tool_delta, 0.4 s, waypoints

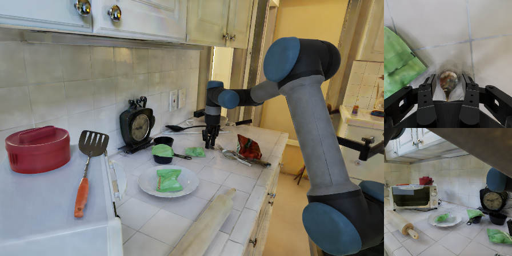R 116 438 1112, 0 100 0, 57 0 82, 41. Camera 461, 2 31 95, 100 -6 0

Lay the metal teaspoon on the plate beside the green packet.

R500499501500500500496
